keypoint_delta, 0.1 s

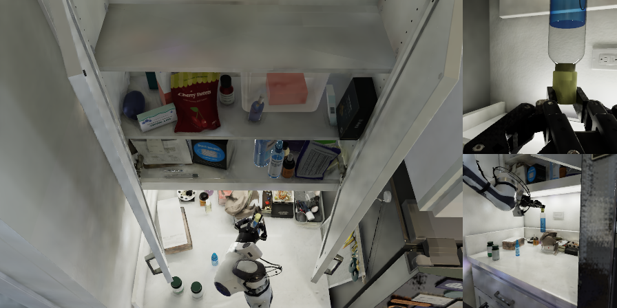R 118 1384 640, 40 23 89, -91 1 41, 24. Camera 1744, 1 83 56, 100 -1 0

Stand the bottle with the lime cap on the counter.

R513591506493500501538499484
